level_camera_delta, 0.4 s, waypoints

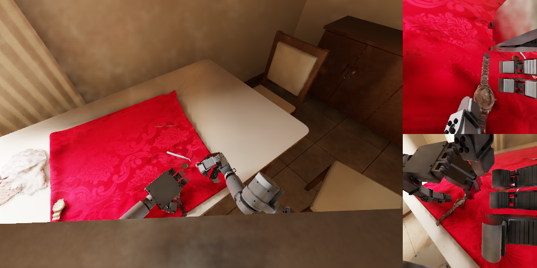R -18 667 334, -94 32 -13, -20 -82 -53, 7, tips -61 -82 123, -59 -93 117, -35 -108 116, -6 -90 64. L -132 738 273, -15 99 6, 29 -2 96, 49, tips -57 81 129, -64 135 124, -43 162 129, -11 105 32. Base. Camera 769, -1 78 62, 100 2 0

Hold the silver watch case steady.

R500500500500500500502t500499499i500500500m500500500r500500500 L501503501500502501505m500501500r500500500 B500500500
